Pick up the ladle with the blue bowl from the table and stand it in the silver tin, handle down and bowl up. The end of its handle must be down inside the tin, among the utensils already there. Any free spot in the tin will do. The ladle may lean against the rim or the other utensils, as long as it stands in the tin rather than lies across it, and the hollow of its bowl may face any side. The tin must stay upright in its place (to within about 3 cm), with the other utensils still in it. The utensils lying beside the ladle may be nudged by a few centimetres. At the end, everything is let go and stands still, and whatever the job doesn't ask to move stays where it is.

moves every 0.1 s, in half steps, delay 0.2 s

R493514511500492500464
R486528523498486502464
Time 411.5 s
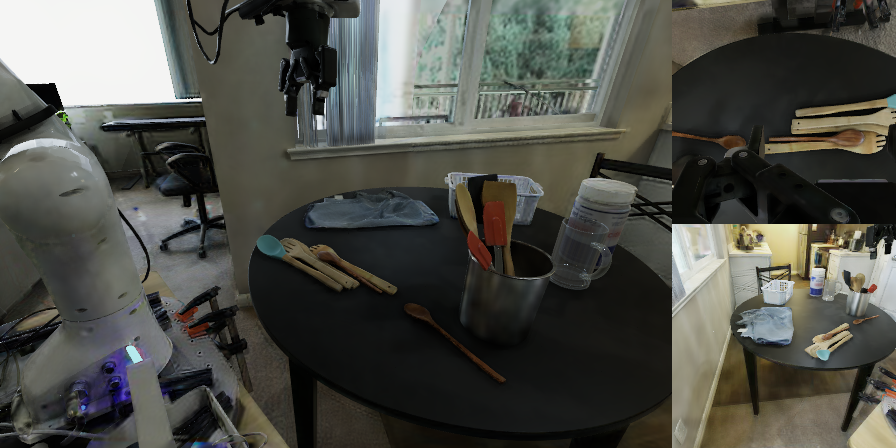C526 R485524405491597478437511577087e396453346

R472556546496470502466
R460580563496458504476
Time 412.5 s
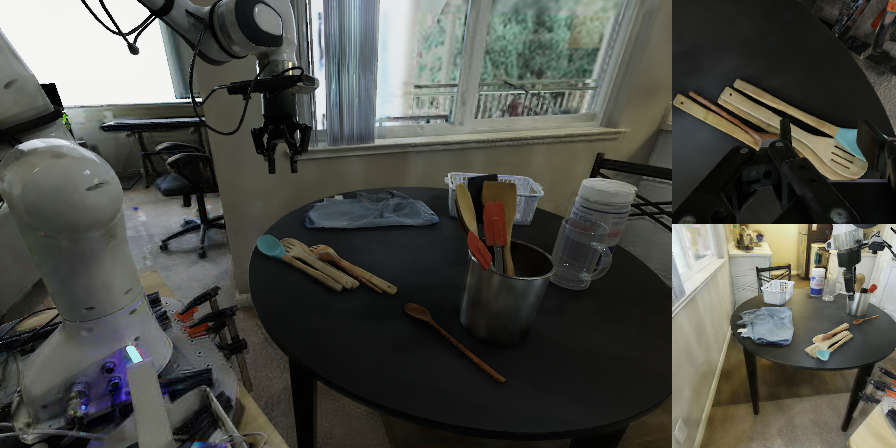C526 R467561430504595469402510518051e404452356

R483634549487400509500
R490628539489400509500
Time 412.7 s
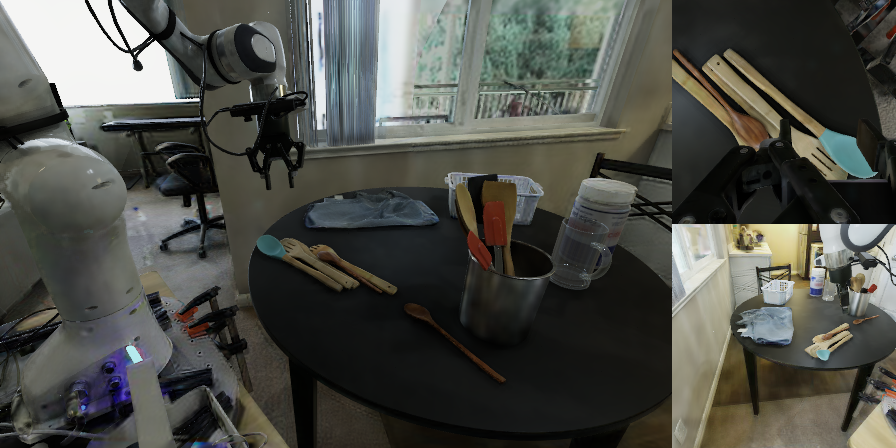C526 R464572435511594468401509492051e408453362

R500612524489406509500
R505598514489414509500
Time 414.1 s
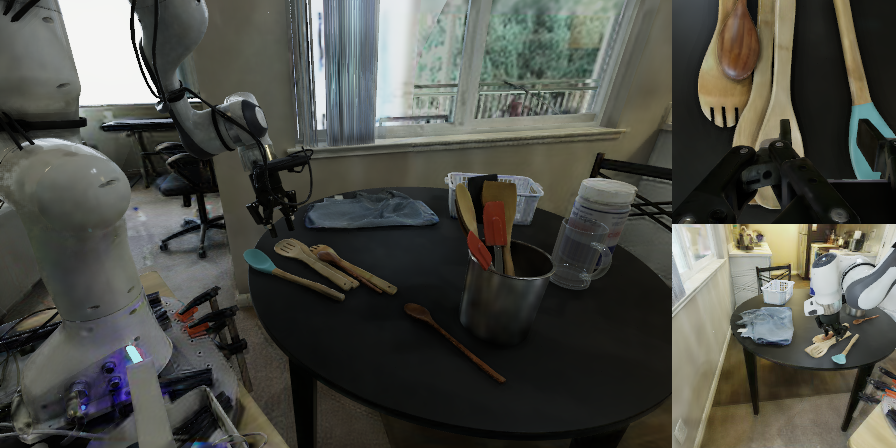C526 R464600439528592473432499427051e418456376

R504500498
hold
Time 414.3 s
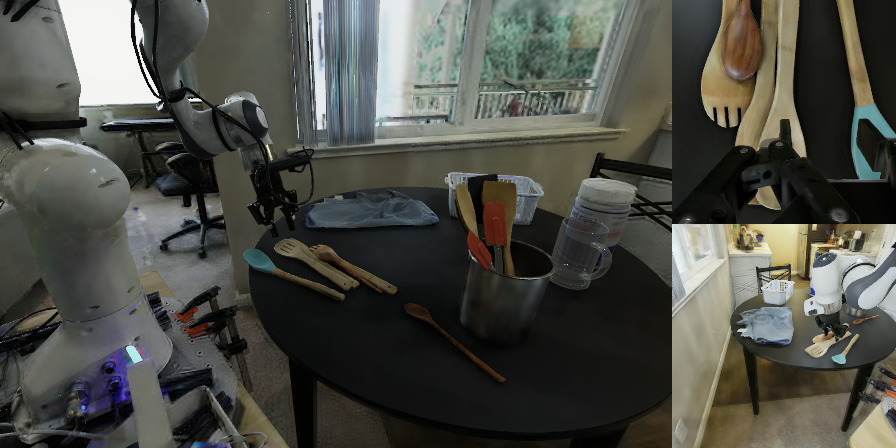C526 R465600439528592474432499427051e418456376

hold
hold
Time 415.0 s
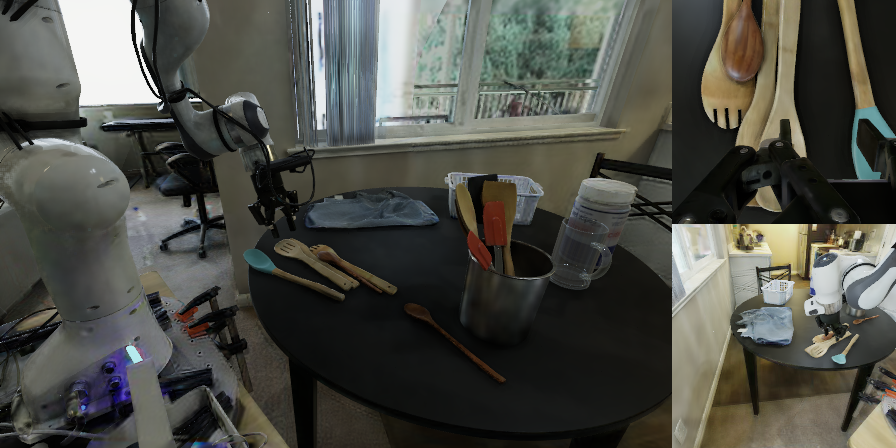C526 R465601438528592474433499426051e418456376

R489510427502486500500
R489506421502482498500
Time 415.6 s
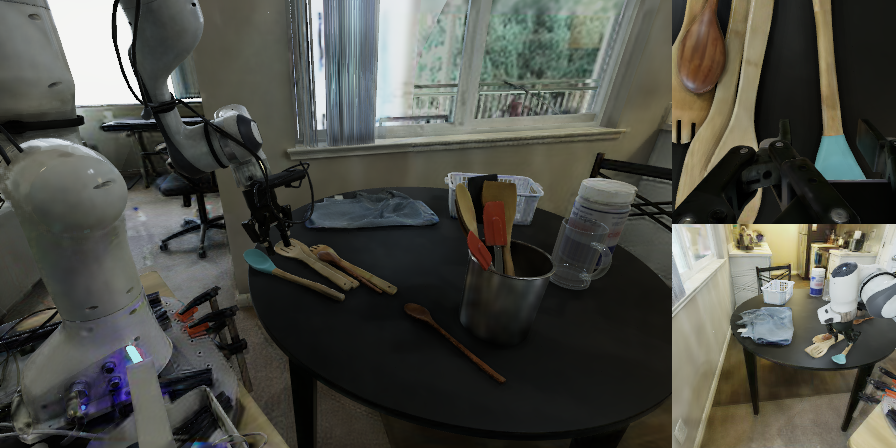C526 R462607425529593477442498418051e416455372

R503490486502492498500
R505488492
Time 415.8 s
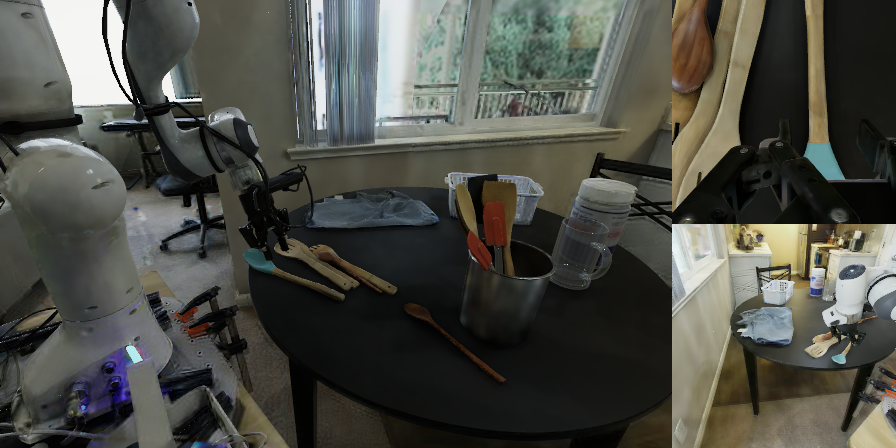C526 R462607423530593478446498416051e415454370

R504488496
R504488496
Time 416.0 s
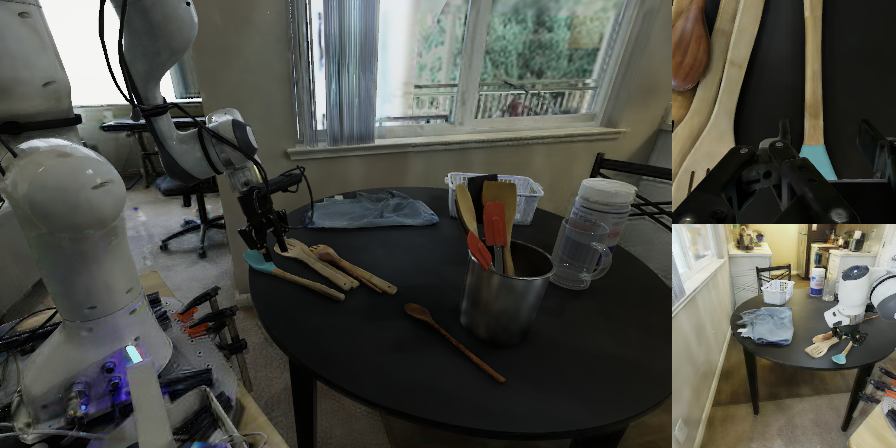C526 R462607422530593479447498415051e415454370

R504488496
R504490496
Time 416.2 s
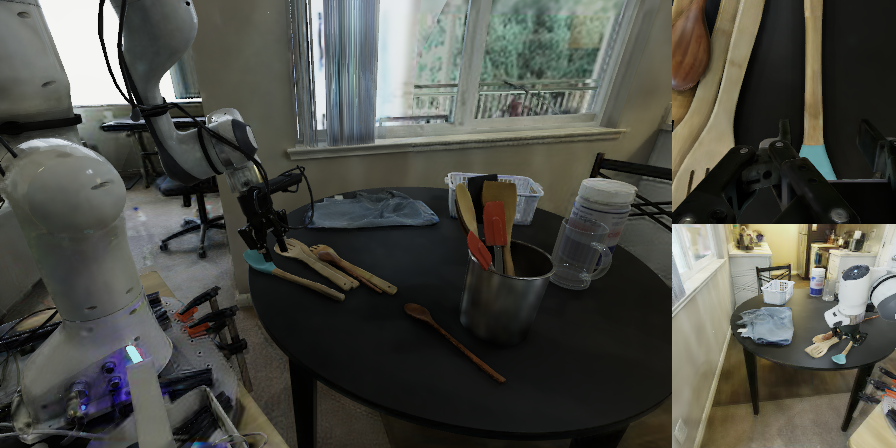C526 R462607422531593479447498415051e415454369

R502492498
R502496498
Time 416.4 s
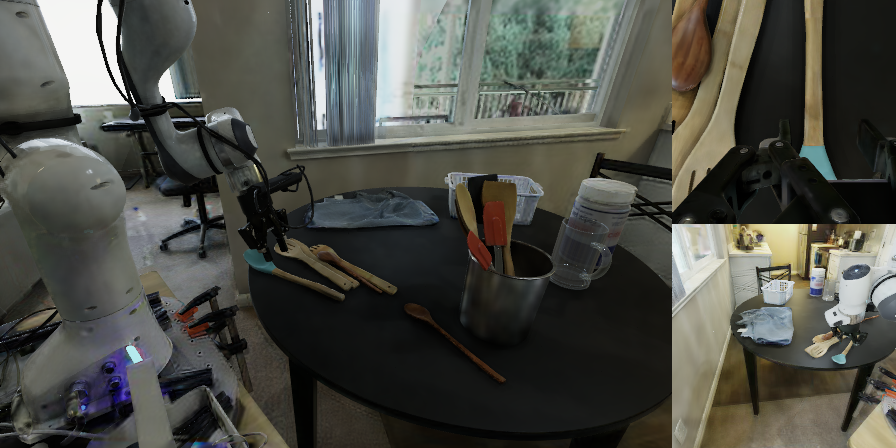C526 R462606422531593479447499415051e414454369

hold
hold
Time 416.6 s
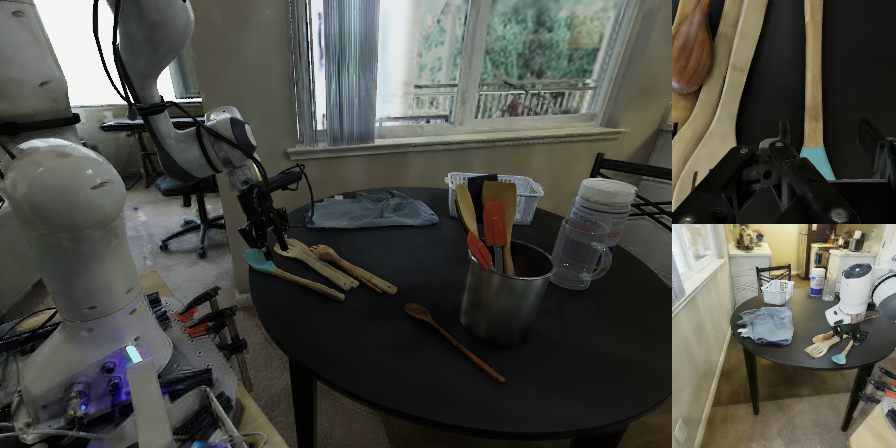C526 R462606422531593480447500415051e414454368

hold
hold
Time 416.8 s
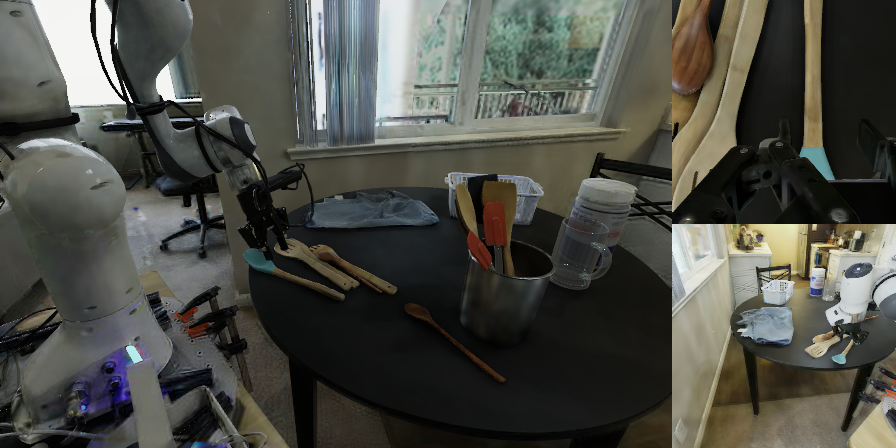C526 R462606422532593480447500415051e414454368

R502510500500500500484
R504516498500500500484
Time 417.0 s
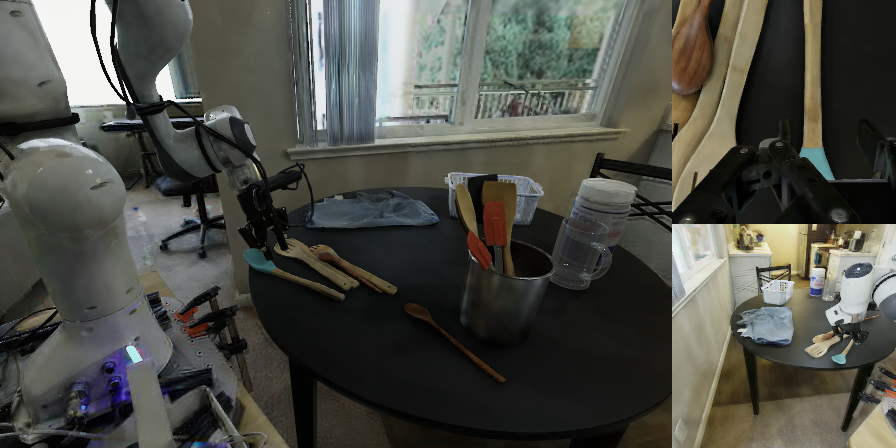C526 R462606422532593480447500415051e414454368

R509530495500500500486
R511544493500502500495
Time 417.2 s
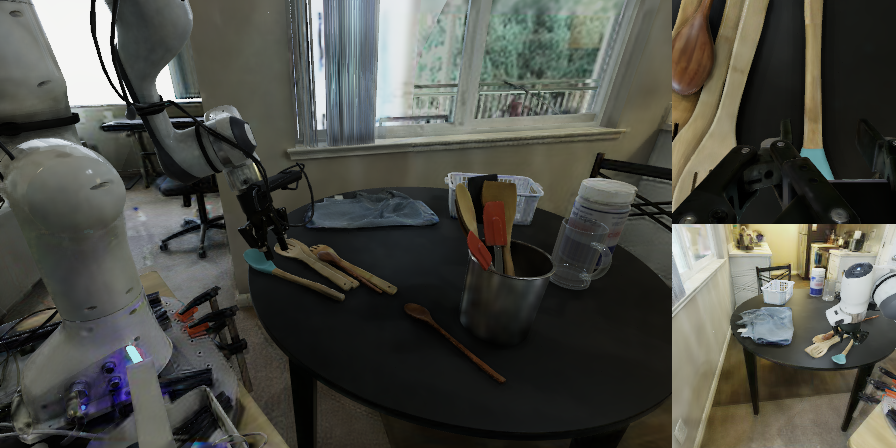C526 R463606422532593480448500414041e414454368

R511554493
R509558495500506502500
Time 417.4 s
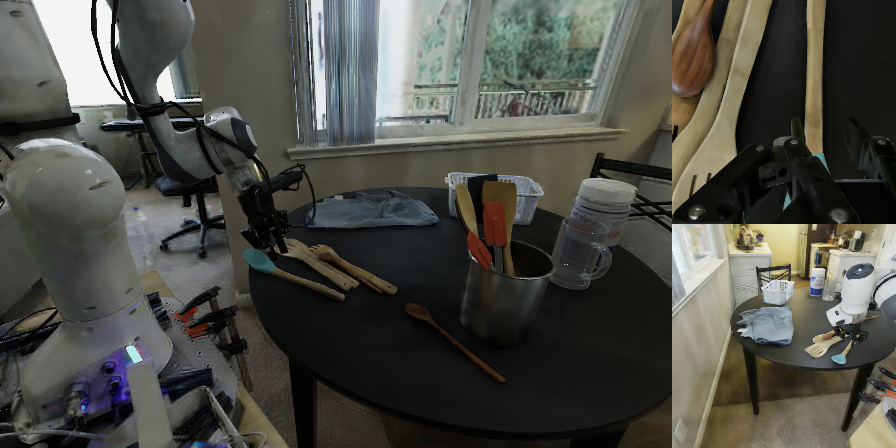C526 R464607421533592481449500414035e415454369

R508554501500506502500
R509550507500506502500
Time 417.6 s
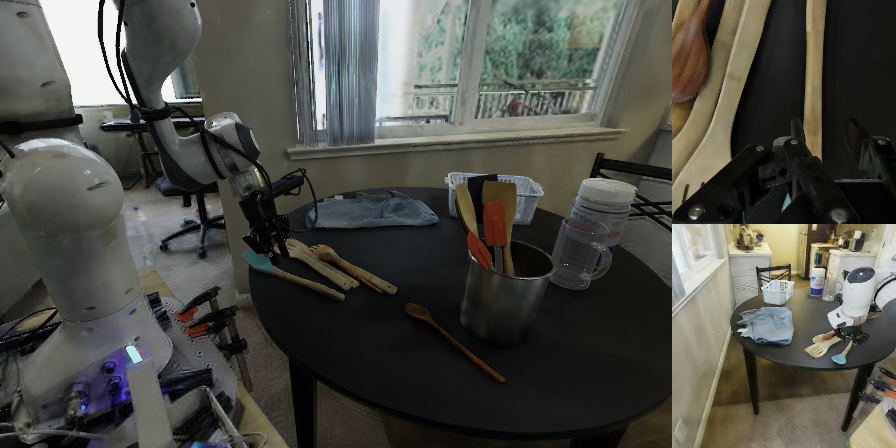C526 R464610419533592481450500414035e418455371

R511542511500506502500
R511538511500506500500
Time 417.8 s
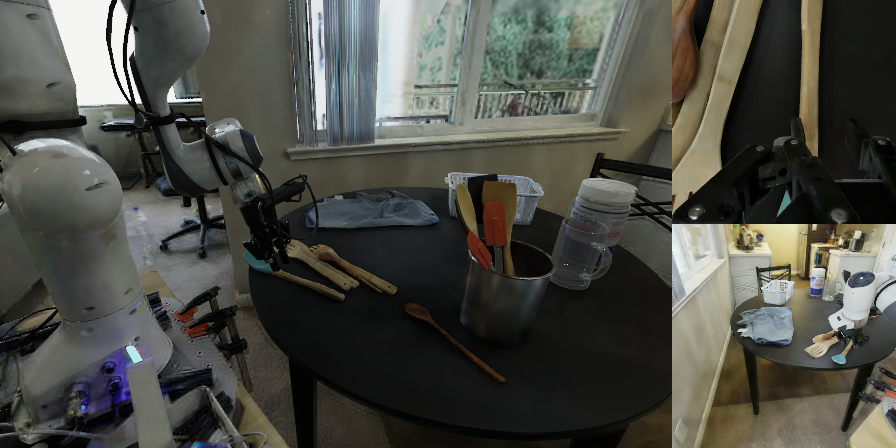C526 R465613418532592480449499414035e420456373

R511532511500506500500
R509528511
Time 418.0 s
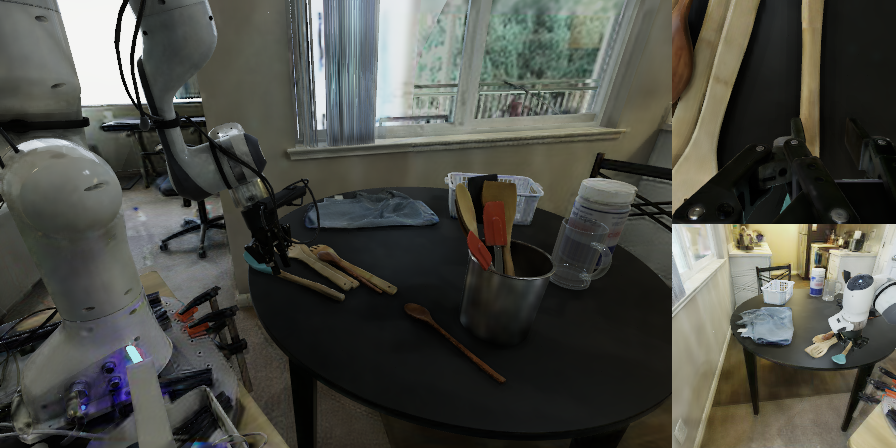C526 R465615418532593480449499414035e422456374

R507524513
R507522513
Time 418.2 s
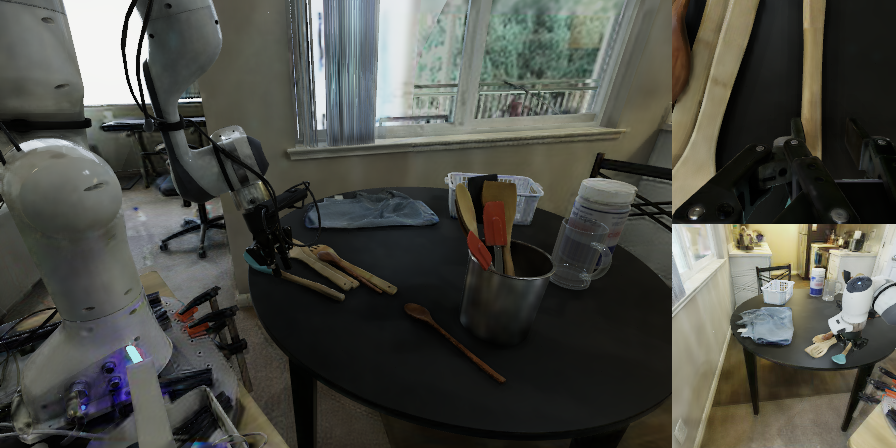C526 R466616418532592480449499414035e423457376

R505518512
R505516512
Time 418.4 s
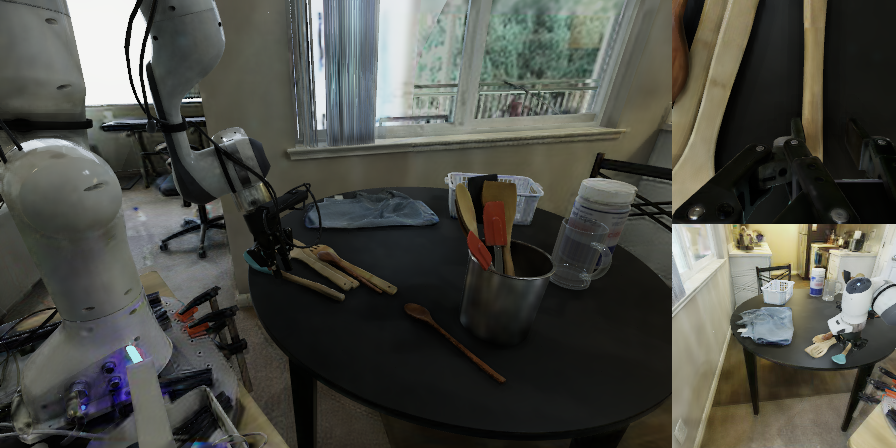C526 R466617418532592479449498414035e424457376

R505514512
R503514512
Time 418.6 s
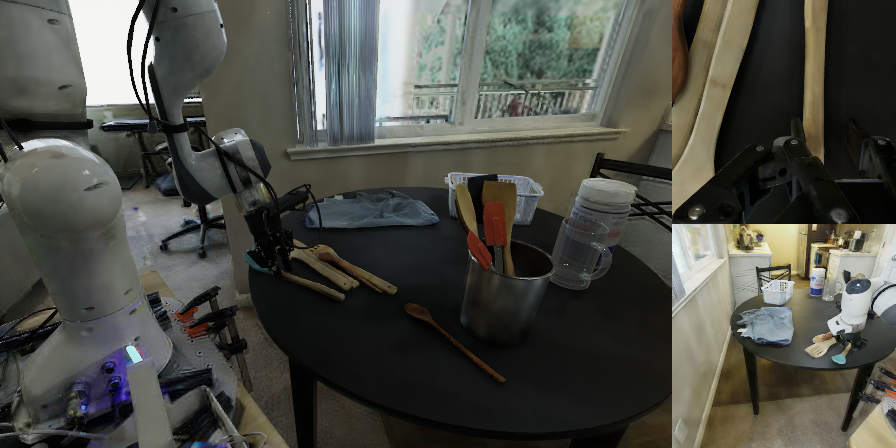C526 R466617418532592479449498414035e424457377

R503514512
R503512510
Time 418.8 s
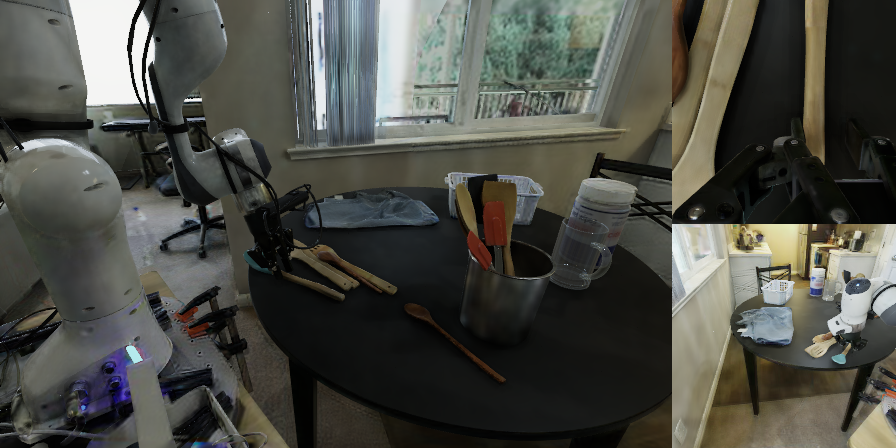C526 R466617418532592479449499414035e425458377

R501510508
R500506504
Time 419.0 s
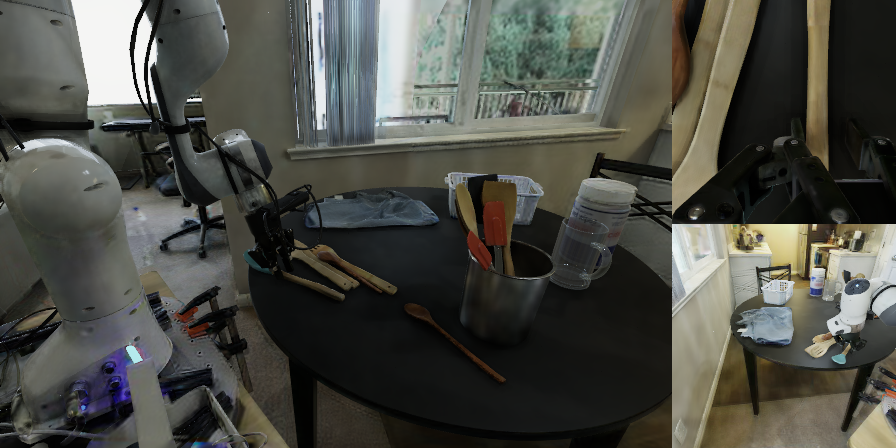C526 R467618419532593479448499415035e425458378

hold
hold
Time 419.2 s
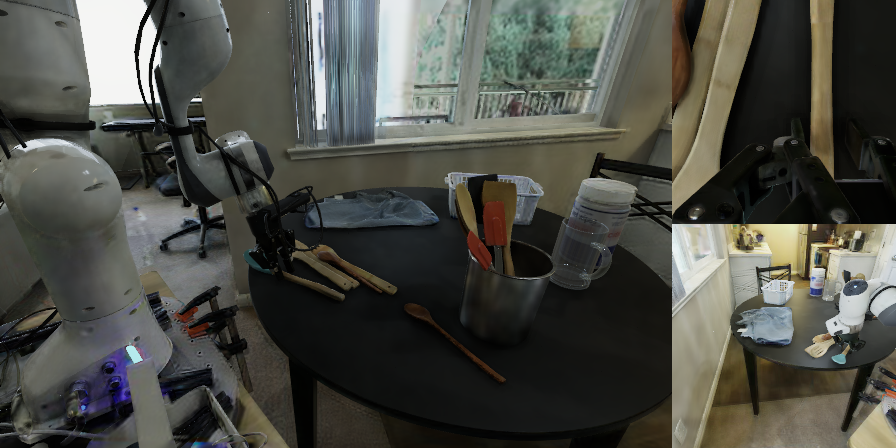C526 R467619419531593479447499415035e426459379

R498496500
R500496500
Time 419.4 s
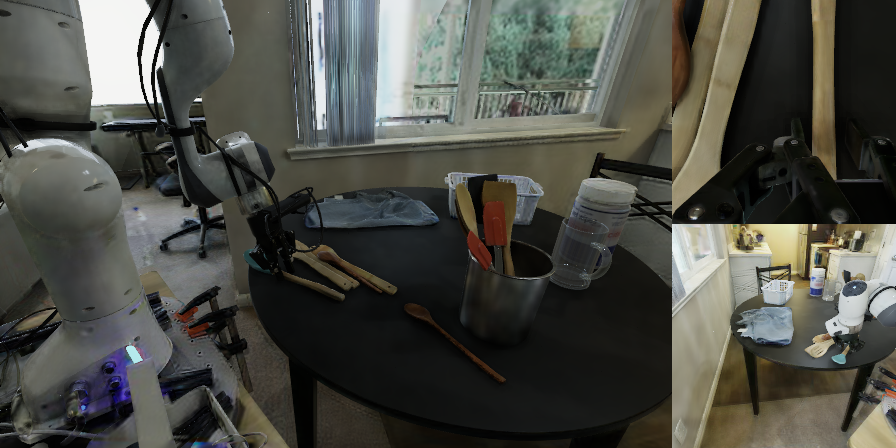C526 R467619419531593479447499415035e427459379

R500496500
R498496500
R500496500
R500496500
R498496500
R498496500
R498496500
R500496500
R500496500
R498496498
hold
R498498498
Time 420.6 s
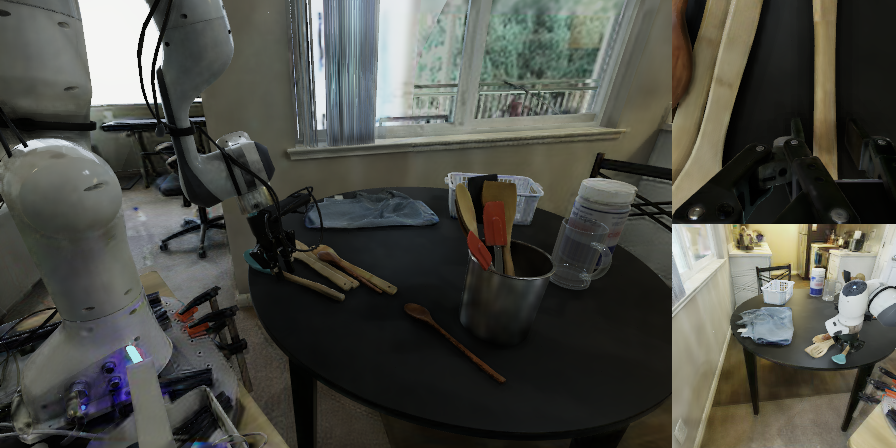C526 R467619420532593479447499415035e426459379

R498500496
R498500496
